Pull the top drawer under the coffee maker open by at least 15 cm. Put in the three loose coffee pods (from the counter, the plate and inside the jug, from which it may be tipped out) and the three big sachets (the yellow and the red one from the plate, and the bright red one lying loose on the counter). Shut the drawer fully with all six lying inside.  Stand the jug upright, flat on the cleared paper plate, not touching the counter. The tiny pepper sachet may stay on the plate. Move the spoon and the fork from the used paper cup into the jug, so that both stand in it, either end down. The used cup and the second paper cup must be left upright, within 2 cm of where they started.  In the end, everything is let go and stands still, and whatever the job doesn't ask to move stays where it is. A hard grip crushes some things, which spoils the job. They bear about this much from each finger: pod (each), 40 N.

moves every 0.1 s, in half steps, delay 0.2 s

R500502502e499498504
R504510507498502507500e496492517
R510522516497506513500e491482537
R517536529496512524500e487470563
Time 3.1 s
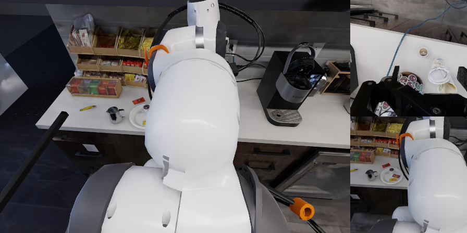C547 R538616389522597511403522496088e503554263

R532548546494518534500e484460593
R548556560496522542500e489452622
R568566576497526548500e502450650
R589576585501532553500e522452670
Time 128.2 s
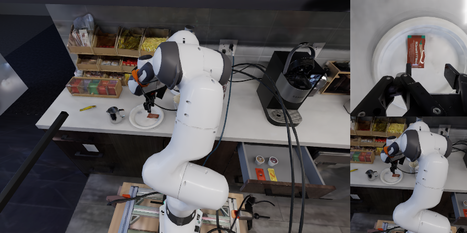C547 R464694441498600498475498403055e514565356

R502526516505504495500
R502522516505504497500
R500516516505506497500
R502510516505506497500
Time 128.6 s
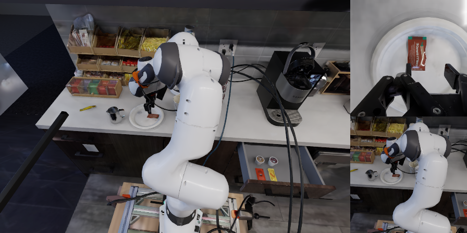C547 R464697441499600497476497403055e514566357

R502506516507504496500
R502504516507504496500
R502504516507504496500
R499504513506504499500
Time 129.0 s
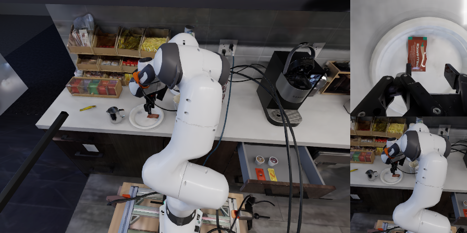C547 R464698441499600497475497403055e514567358

R498504509
R500504506
R501502504
hold
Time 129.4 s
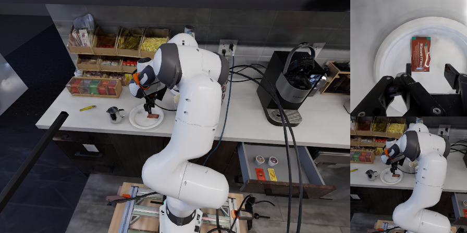C547 R464698443500600499474499403055e514567358

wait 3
R500522498
R500540498
R500548498
R498550499
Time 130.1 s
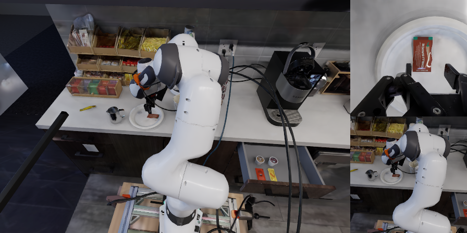C547 R464699443500600500473500404055e514568359

R498544499
R499536502
R499528502
R499522504
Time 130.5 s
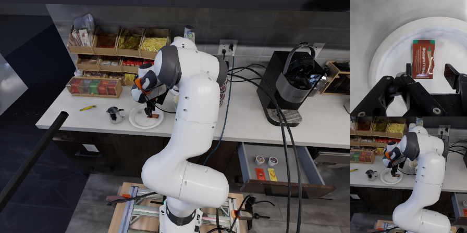C547 R464707443500600500474500404055e514571362

R499518502
R499518502
R499520502
R499516502
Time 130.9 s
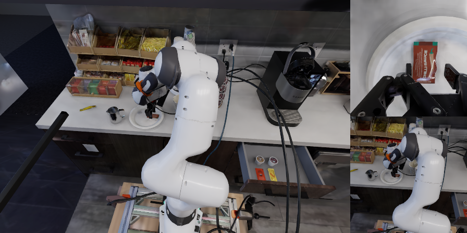C547 R464710443500600500474499404055e514573364

R499512502
R500506502
hold
hold
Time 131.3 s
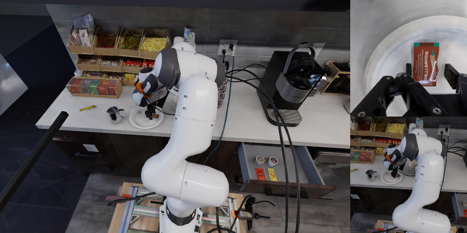C547 R464712443500600499474499404055e514574365

hold
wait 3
R500500500500500500460
R500500500500500500460
R500500500500500500460
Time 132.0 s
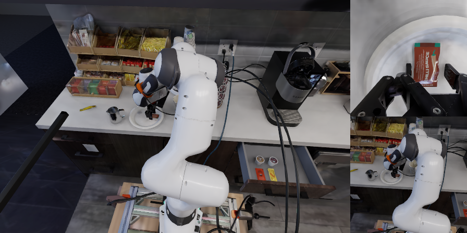C547 R464713443500600500474500404054e513574365

R500500500500500500460
R500500500500500500462
R500500500500500500462
R500500500500500500462
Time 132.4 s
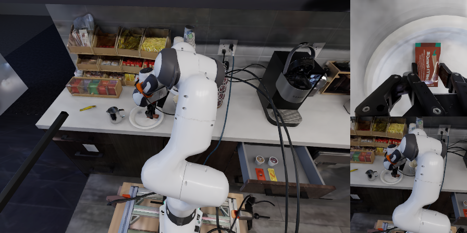C547 R464713443500600500474500404039e513574365

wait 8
R500474500
R501448498
R521416476500506498490
R541388451498510499490
R563396422496514499490
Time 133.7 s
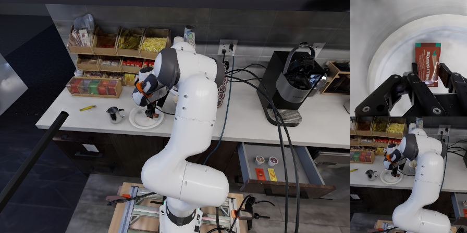C547 R464711444500600501473501404039e514573364

R581416402495516497490
R588440390495514497490
R569462405495510497490
R566468407496508499490
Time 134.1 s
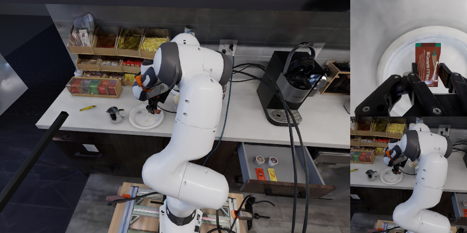C547 R468699442499600502466502406039e515565356

R567470411498510500490
R574468407498512500490
R565472422500508500490
R569474421500510500490
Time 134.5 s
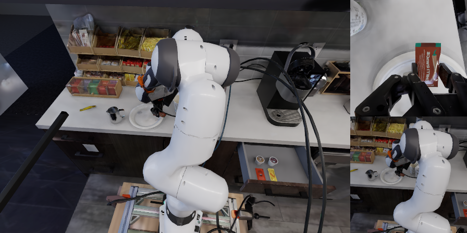C547 R477695432500600500459500409039e515558347

R573476420500510500490
R580476414500514500490
R569480427500510498490
R572482426501510498490
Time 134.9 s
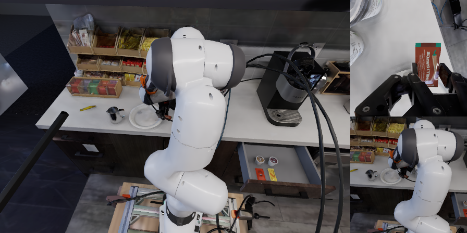C547 R487693423499600499451499413039e514552337

R574486426501510498490
R584488422501512498490
R572490435501508498490
R579492435501510498490
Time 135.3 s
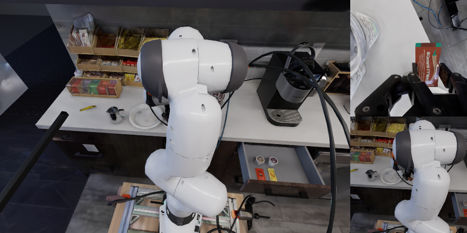C547 R496691415499600499444499417039e511549329

R583496436501510498490
R592498432501512498490
R576500442501508498490
R579502443500508498490
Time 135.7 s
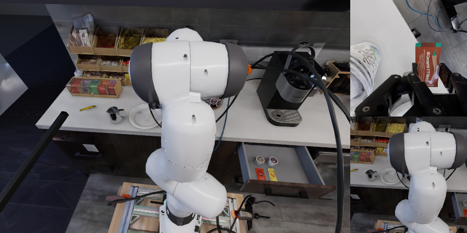C547 R507691409499600500438499421039e508547323

R581506445500510498490
R591510442500512500490
R574510451500510500490
R575514453500510500490
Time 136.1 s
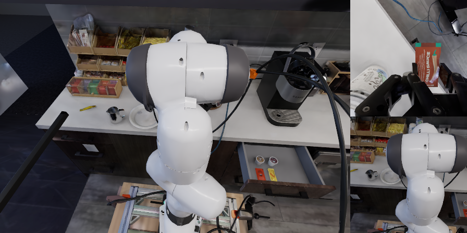C547 R518692403500600499433499426039e508546319

R577518454502510500490
R587522452502510500490
R572520457500508500490
R574524459498508500490
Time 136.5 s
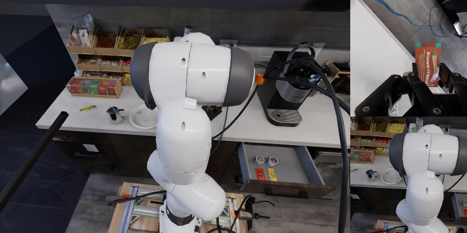C547 R529693399500600500428500431039e510546319

R575528461498506500490
R585534460498508500490
R569530464
R572534466499504502490
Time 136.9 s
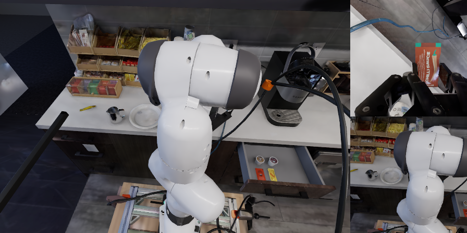C547 R540696395501600500423501436039e513546320

R574534467499504502490
R585534469499506502490
R570528474
R573530478499502502490
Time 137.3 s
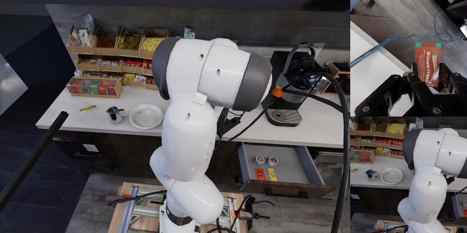C547 R551699391501600500420501441039e519547322

R577530479500502502490
R587534476500504502490
R571530478
R573532478499502502490
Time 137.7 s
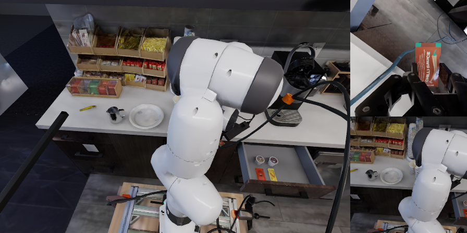C547 R560702388501600500417501444039e524549324

R575532479499502502490
R585534477499504502490
R569528481
R573530480501506504490
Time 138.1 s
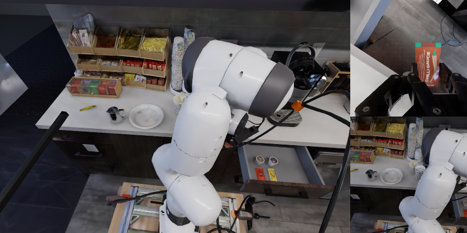C547 R573706385502600500415501448039e532551326

R577532479501510504490
R587534476501514504490
R569530481500510502490
R571532480500512502490
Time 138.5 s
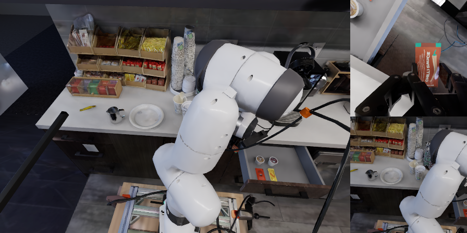C547 R584709382501600500411501454039e539554327

R574534482501512504490
R585534479501516504490
R569530481501512504490
R571532480501514504490
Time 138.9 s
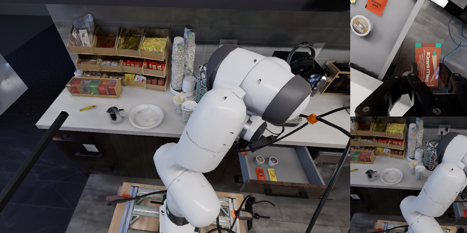C547 R595713380502600500408501461039e545558329

R572532482501514504490
R582534480501516504490
R564528484501514506490
R566530484500516506490
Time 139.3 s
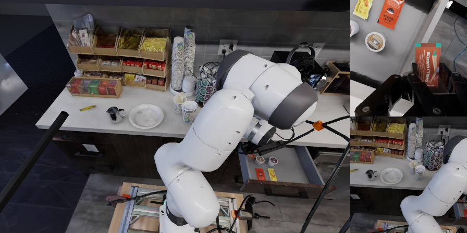C547 R605716377502600500405502468039e551561330

R570532483500516508490
R578534481500518508490
R562528485500514508490
R566530482500514508490
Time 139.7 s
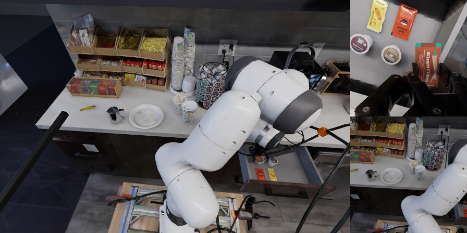C547 R618720374503600500403503476039e557567330

R568532483502516508490
R578534481502518508490
R562530485502514508490
R564532484502514508490
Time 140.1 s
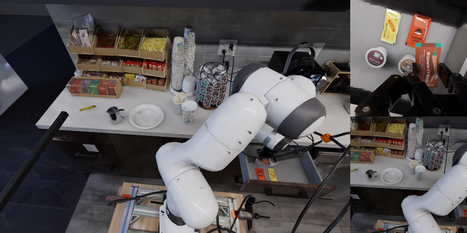C547 R629723372503600499401503484038e563572331

R568532485502514508490
R579534485502516510490
R563528487502514510490
R566532486502514510490
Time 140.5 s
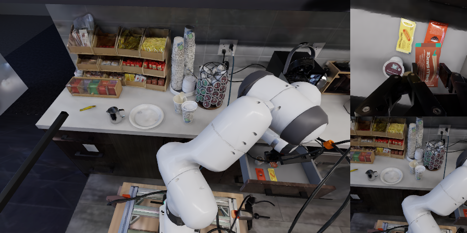C547 R639726369504600499401504490038e567577331

R569536487504516507490
R579540485504518507490
R561534489504514507490
R557548490504514509490
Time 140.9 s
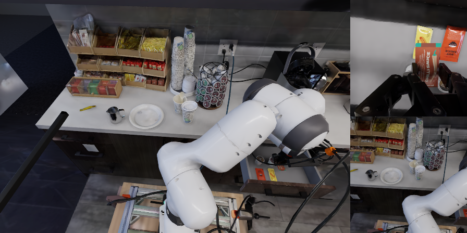C547 R651730366503600498400503498038e573585331

R552560493504514509490
R544558495504514509490
R532564496504510507490
R520562499504508507490
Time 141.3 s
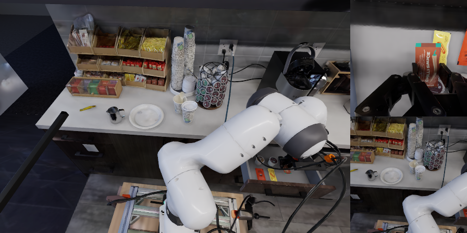C547 R660735364503600498400503504038e577593331

R513558501504506507490
R508546500504506507490
R504540501506506507490
R502532500506506507490
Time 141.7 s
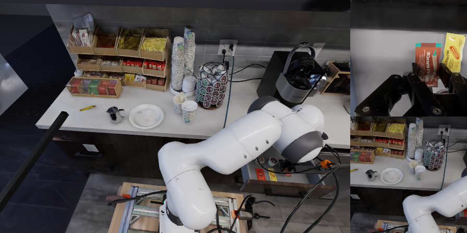C547 R664743364503600498400503505038e580601332

R498528500506504507490
R498522500506504507490
R498522500506504507490
R498522500506504507490
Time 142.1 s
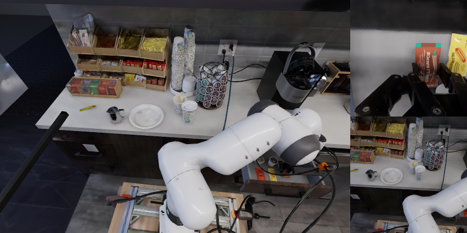C547 R665747364502600498400503506038e582605332

R496524499505504505490
R496522499505504505490
R496516499505504505490
R498512500505504505490
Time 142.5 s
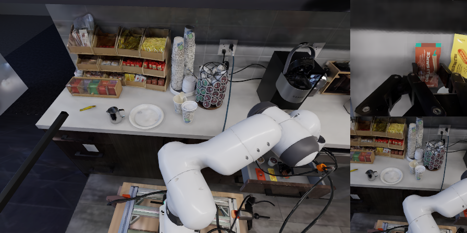C547 R665750364502600497400502506038e582607332

R498508500505504505490
R498506500505504505490
R498506500505504505515
R498506499505502505515
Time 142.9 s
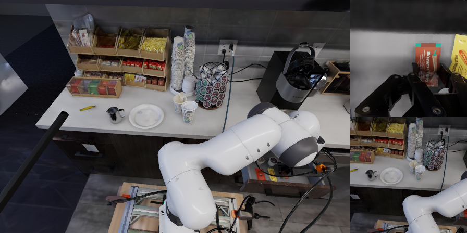C547 R665751364502600497400502506038e582608332

R498504499503500505515
R496502499503498503509
R497500503
R495498505
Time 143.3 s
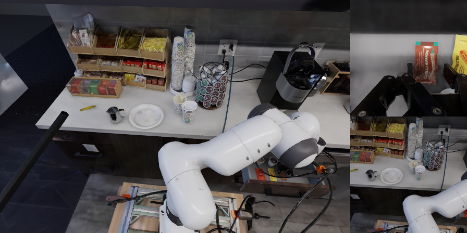C547 R665752363501600499400501509052e583609332

R497498503
hold
hold
hold
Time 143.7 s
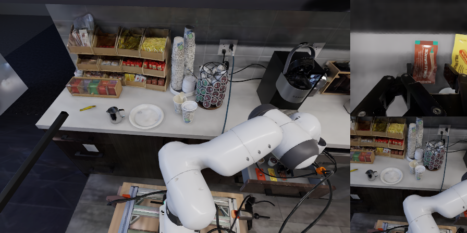C547 R664752364500600500400500507054e583609331

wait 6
R498472500
R498446500
R472410505497504503500
R447380509495506505500
R415386513492510508500
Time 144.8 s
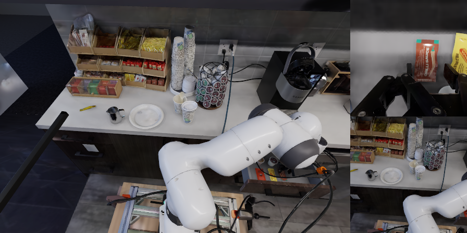C547 R665749364500600500400500507054e582607331

R394402514490514509500
R383424510487516507500
R403450499487516505500
R404458497486516503500
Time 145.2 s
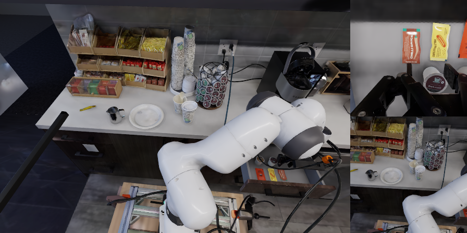C547 R658735368496600499400497509054e578595332

R406458496488516503500
R401454498488516503500
R417458496490514502500
R413454499488516503500
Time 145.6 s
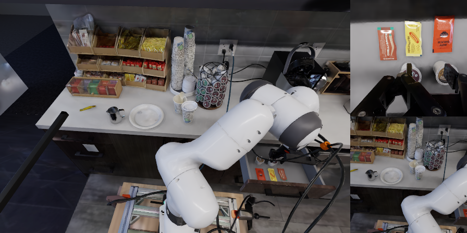C547 R647731371493600496401494513054e572587335

R411452499488516503500
R403450501488516503500
R419458499492514500500
R416456500492514500500
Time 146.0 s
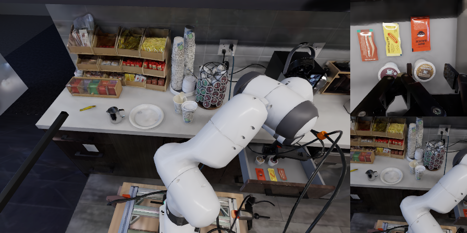C547 R635726373490599492402491518054e566580337

R411456499490514500500
R403454501490516500500
R419458499492514500500
R418456500490516500500
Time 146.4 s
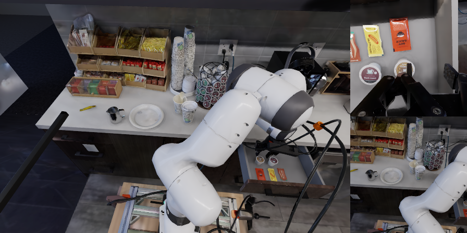C547 R624722376487599490403490521054e560574338

R416456500486520503500
R408454502485522506500
R424460500488520503500
R420460503488520503500
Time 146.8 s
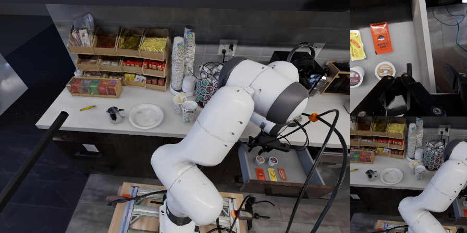C547 R614718378484598487404488525054e555570339

R418460502486520503500
R408458504486522503500
R424464502488520501500
R421462505488520501500
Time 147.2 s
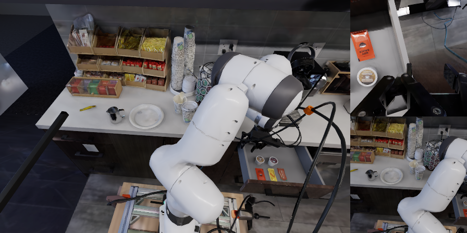C547 R602714381479596483406485532054e550566339

R417460504488520503500
R407458507486520503500
R425464504490518500500
R421464505490518500500
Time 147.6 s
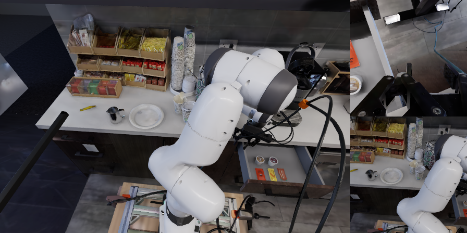C547 R590709383474594479410483539054e545563339

R417464506488520501500
R409460506486520503500
R425466504490518500500
R423466507490518500500
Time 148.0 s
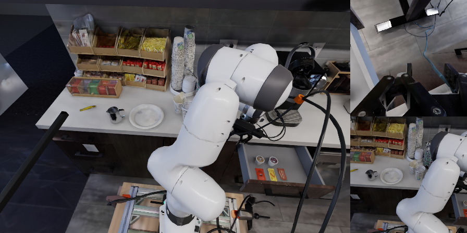C547 R578705386469592476413482545054e540560339

R419464506488518501500
R411462506488520501500
R427468504489518499500
R425468504489518499495
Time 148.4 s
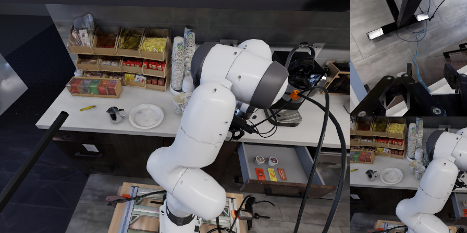C547 R567701389464590474416481551054e537558338

R420466503488518501495
R411464506486520501500
R429470503489516499500
R425470506489516499500
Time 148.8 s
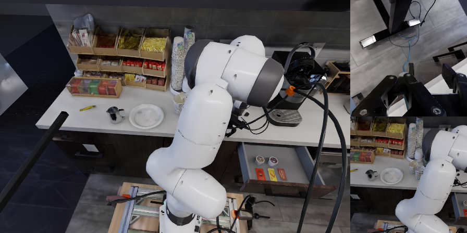C547 R556697392460588473419480556048e533556337

R421470505487518499500
R413466507486520501500
R431472505487518499500
R429474505487518499500
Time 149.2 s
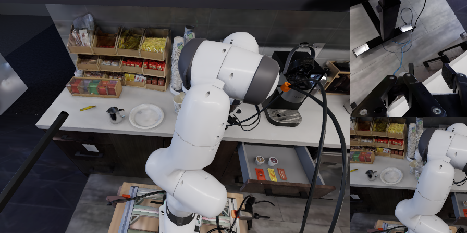C547 R546694394456585472422480560048e530555336

R425474506487518499500
R414472509485520499500
R429478505487516497500
R428478508487518497500
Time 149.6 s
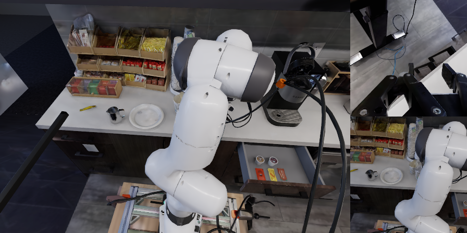C547 R533690398451582471427480565048e527554336

R426478510485518499500
R417476512485520499500
R434480508487518499500
R433480513485518499500
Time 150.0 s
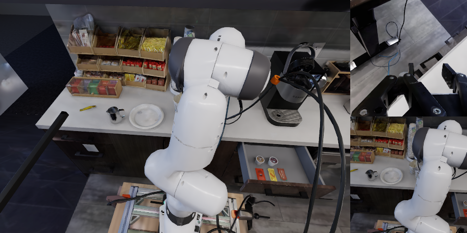C547 R523687401448580470430480569048e525554336

R430480515485518499500
R421478522484520500500
R437482520485518498500
R434484523485518499500
